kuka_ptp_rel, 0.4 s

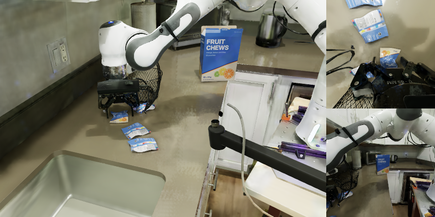R joints 3 53 34 -83 -32 126 93, 622 352 8, -2 1 -100, 71 70 -1, 88. Camera 5 924 540, 50 -69 -52, -81 -59 0

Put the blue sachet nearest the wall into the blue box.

PTP_REL {A1 -0.21, A2 -0.12, A3 0.06, A4 -0.38, A5 0.02, A6 0.43, A7 -0.19}
GRIP(87.8)
